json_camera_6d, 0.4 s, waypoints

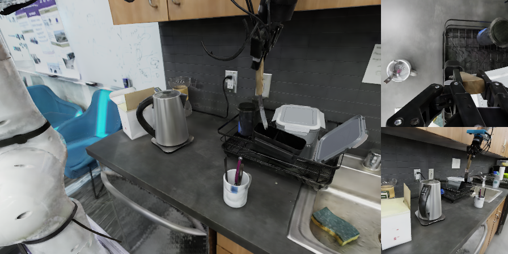R 181 -173 536, -7 69 72, 62 -54 57, 27. Camera 500, -6 -88 -47
{"arm": {"position": [0.181, -0.173, 0.536], "rotation": [-0.781, -0.488, 0.390, 0.621, -0.537, 0.570], "gripper": 0.027}}

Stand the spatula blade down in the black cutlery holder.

{"arm": {"position": [0.181, -0.133, 0.576], "rotation": [-0.784, -0.428, 0.450, 0.621, -0.529, 0.578], "gripper": 0.000}}
